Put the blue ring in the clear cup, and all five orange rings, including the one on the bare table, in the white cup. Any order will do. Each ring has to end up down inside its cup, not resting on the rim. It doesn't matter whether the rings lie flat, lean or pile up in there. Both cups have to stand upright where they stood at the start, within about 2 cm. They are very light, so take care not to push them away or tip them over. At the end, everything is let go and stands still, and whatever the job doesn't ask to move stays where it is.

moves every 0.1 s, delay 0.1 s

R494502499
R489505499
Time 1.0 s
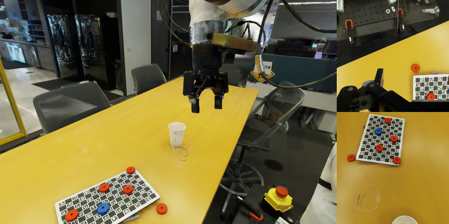C525 R529548363508595470420489442083e612473306

R473514497
R457521495502500501500
R440534494504501501500
R429543492505502500500
R424551492506502500500
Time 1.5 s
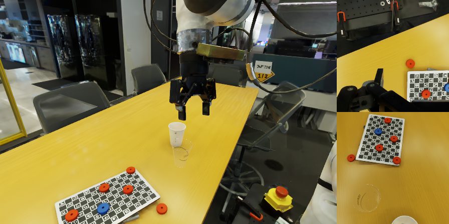C525 R516556361508596474420490440083e606472310

R423555492507502500500
R423556494508502501500
R423556495509502501500
R424556497510502501500
R425557498510502501500
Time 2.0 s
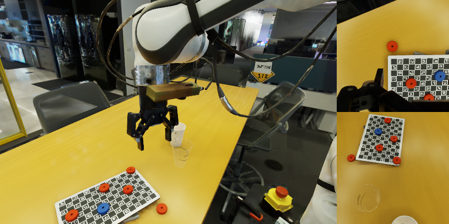C525 R489577357506598484420495440083e588472320

R425558497509502501500
R425560497508501500500
R429558497506501500500
R432557498504501500500
R442551499
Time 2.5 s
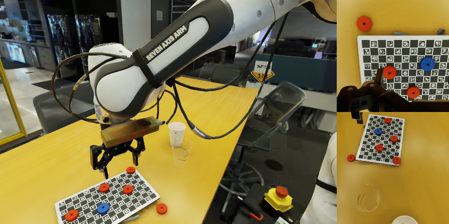C525 R466599354506600493420500440083e567478331

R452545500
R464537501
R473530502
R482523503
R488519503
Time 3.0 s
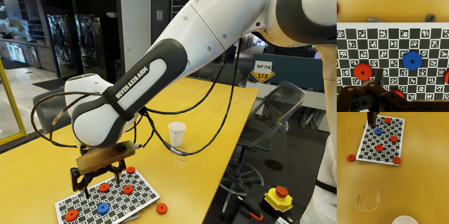C525 R454614352506599492420500440083e552487338

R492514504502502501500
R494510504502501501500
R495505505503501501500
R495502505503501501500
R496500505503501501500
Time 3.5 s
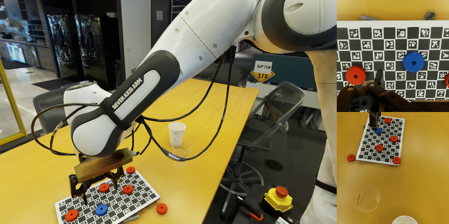C525 R453618352506599491420500440083e550490339

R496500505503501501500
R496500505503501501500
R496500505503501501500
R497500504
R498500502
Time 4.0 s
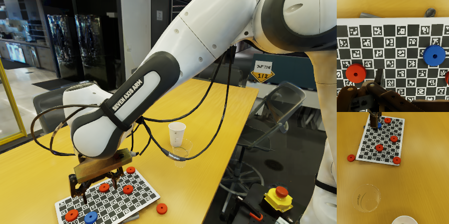C525 R453618353506600493419501441083e549490339

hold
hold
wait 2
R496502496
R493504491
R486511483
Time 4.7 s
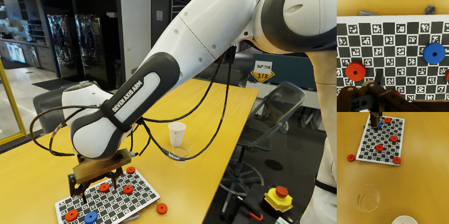C525 R452618352505600494419501441083e548491338

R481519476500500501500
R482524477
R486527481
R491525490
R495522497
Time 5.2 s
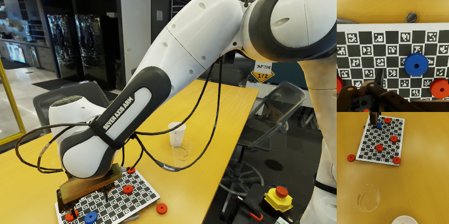C525 R447626344505600494419500441083e544494338

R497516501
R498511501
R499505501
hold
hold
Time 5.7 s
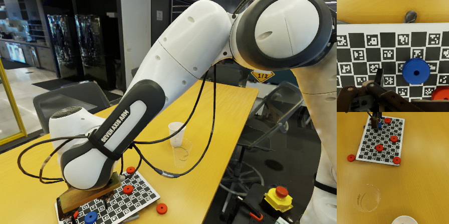C525 R446631344505600494419500441083e541497338

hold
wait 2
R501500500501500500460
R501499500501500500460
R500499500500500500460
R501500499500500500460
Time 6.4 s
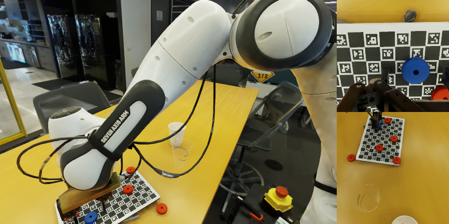C525 R446630344505600495419501441061e541497338

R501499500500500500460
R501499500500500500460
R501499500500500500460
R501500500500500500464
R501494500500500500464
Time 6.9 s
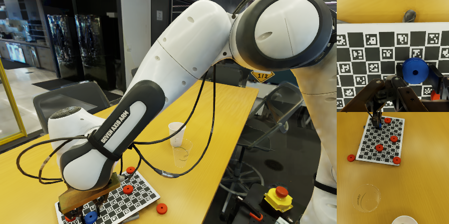C525 R446630344504600495419501441036e541497338

R500488501500500500464
R504473506
R509459510
R527451524
R545448537
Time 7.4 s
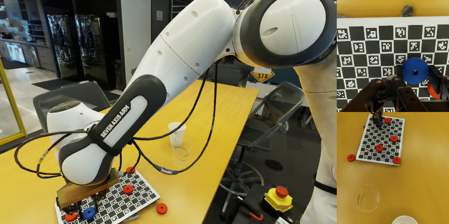C525 R445624347503600496419500442036e545494338

R563454547
R574461552498499499490
R579469552499498499490
R581473549499498500490
R579477547
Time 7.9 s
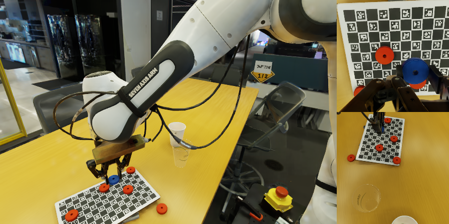C525 R464611370503600498418502443036e559484338

R577479546500498502490
R575481547500498503490
R573482547501498504490
R572483547500497504490
R570484547500497503490
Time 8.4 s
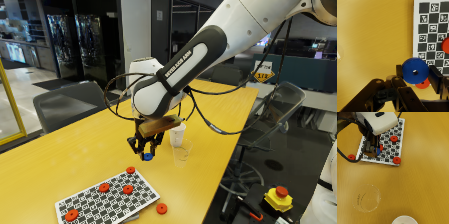C525 R490604392503600500418502443036e573477336

R566486545500497503490
R561487542500498503490
R554490536499498503490
R548491532499497503490
R535493522499497502490
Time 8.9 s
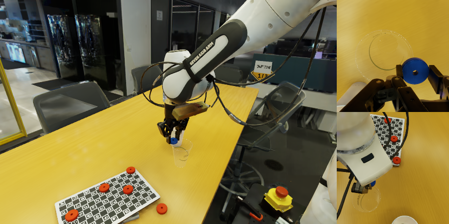C525 R513600411502600501418502443036e582474335

R525495514498497502490
R513496503498497502490
R506497497498497502490
R503497494498498502490
R502497494498498502490
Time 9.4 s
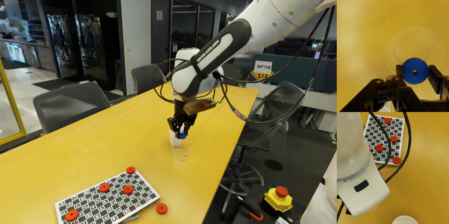C525 R518600416501600501418502443036e584474336

R502497494498498502490
R502497494498498502490
R503497495
R504498496
R503499496
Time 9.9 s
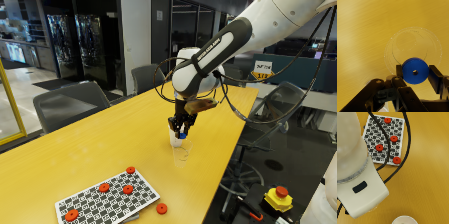C525 R519599416499600500419500442036e584474335

R501500497
R499500498
hold
hold
hold
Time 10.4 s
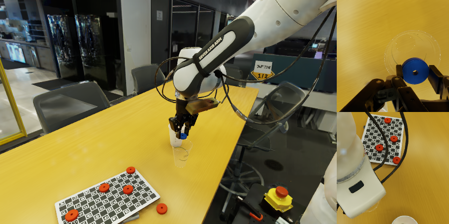C525 R519599415499600500419499441036e585474335

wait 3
R499504500
R499509499
R499518497
R499527496
R498535498
R497539501
R496539503
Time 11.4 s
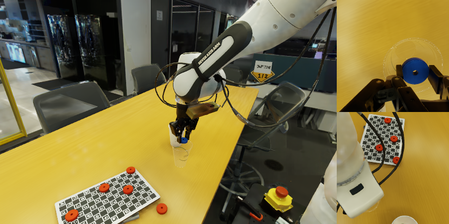C525 R520605413501600498419499441036e583474337

R496537504
R496531504
R496525504
R496516504502500501514
R496510504502500501506
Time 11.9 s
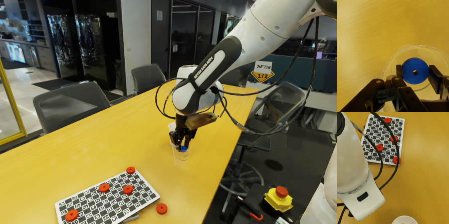C525 R520615413501600498419499441036e579476341

R496500504502500501505
R496492504
R496476504
R496461504
R494453491502500501540
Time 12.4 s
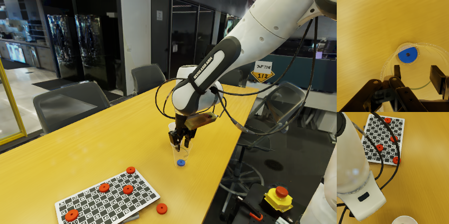C525 R519612414500600498419499441041e580476339

R492451479502500501540
R485467454501501500539
R479483433501501500530
R476505416501502500521
R475519409501502500512
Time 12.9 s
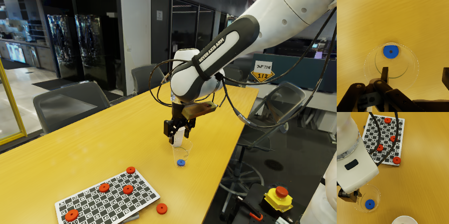C525 R513600399500600499420499440080e586473330

R476531411
R476538416502502501500
R478545426502502502500
R478550433502502502500
R481552449501502502500
